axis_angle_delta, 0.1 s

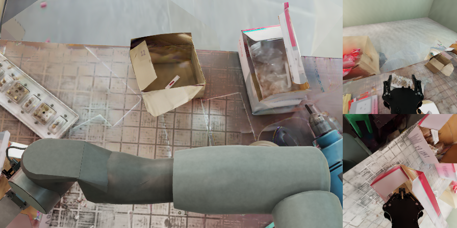R 284 258 46, 6 39 -92, 58 74 35, 4. L 471 333 212, 80 -23 -56, -26 -96 2, 70. Camera 149 -22 949, 31 3 -95, 9 -100 0

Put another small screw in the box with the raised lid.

right position: -0.3 0.4 -0.6; rotation: 0.14 0.98 -0.16 0.9; gripper: 0.0
